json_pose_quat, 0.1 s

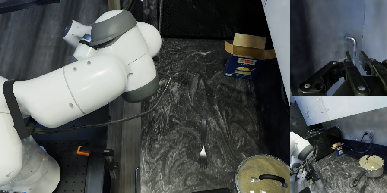R 282 501 -102, 67 2 -74, -74 2 -67, 22. Camera 320 -312 981, 0 54 -84, 100 -1 0
{"arm": {"position": [0.282, 0.501, -0.102], "rotation": [0.261, -0.657, 0.663, -0.246], "gripper": 0.022}}

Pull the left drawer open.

{"arm": {"position": [0.288, 0.500, -0.115], "rotation": [0.261, -0.658, 0.662, -0.247], "gripper": 0.023}}
